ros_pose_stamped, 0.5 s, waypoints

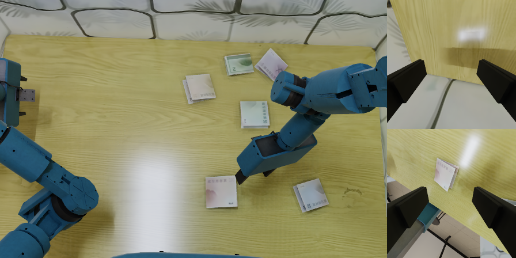R 298 -119 115, -24 31 -92, 35 -85 -38, 63. L 467 428 99, 30 2 -95, -95 1 -30, 72. Camera 66 5 1229, 28 1 -96, 4 -100 0
right_pose: {position: {x: 0.2984, y: -0.1193, z: 0.1154}, orientation: {x: -0.959, y: -0.200, z: 0.089, w: 0.182}}
right_gripper: {position: 0.0632}
left_pose: {position: {x: 0.4666, y: 0.4277, z: 0.0986}, orientation: {x: -0.698, y: 0.700, z: -0.098, w: 0.114}}
left_gripper: {position: 0.0720}

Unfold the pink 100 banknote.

right_pose: {position: {x: 0.2928, y: -0.1090, z: 0.0906}, orientation: {x: -0.965, y: -0.145, z: 0.095, w: 0.197}}
right_gripper: {position: 0.0581}
left_pose: {position: {x: 0.4663, y: 0.4299, z: 0.0996}, orientation: {x: -0.698, y: 0.700, z: -0.098, w: 0.115}}
